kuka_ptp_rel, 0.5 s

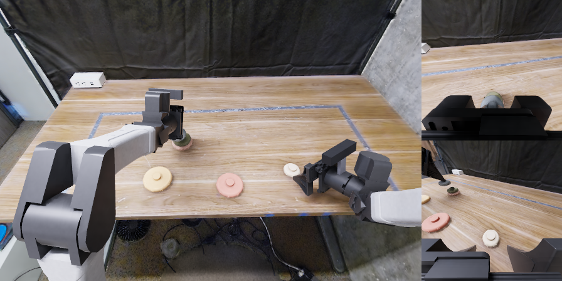R joints -13 99 34 37 -37 -21, 402 -252 43, 82 43 -38, 48 -88 3, 74. L joints -10 118 83 2 0 0, 552 153 98, 83 -14 -53, -17 -99 0, 23. Camera 15 49 626, 68 -2 -73, -4 -100 -1

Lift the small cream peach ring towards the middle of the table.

R: GRIP(73.9)
L: PTP_REL {A1 -0.03, A2 0.06, A3 0.13, A4 -0.08, A5 -0.04, A6 -0.02}
L: GRIP(0.0)
